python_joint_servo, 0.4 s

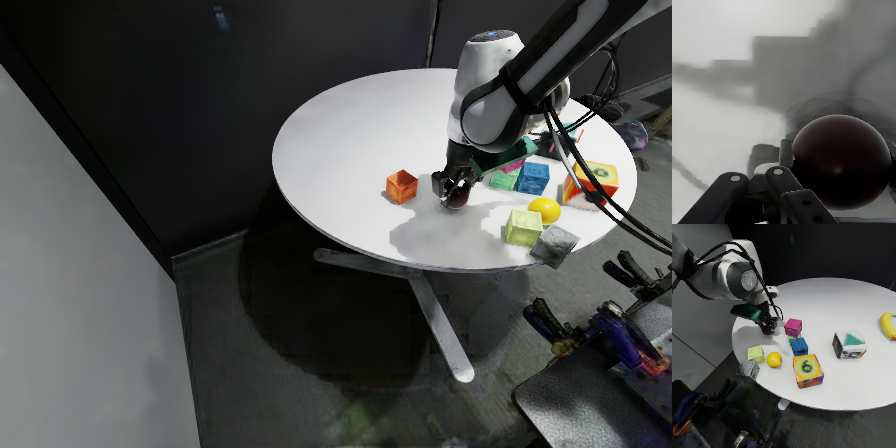R joints 4 34 3 -120 -4 153 13, 563 78 18, -3 0 -100, 1 100 0, 55. Camera 157 540 548, 64 -25 -72, -44 -90 -8
arm.servo_j([0.073, 0.600, 0.058, -2.095, -0.077, 2.663, 0.222])
arm.gripper.move(0.055)

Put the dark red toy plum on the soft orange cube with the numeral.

arm.servo_j([0.070, 0.577, 0.060, -2.123, -0.076, 2.695, 0.220])
arm.gripper.move(0.015)
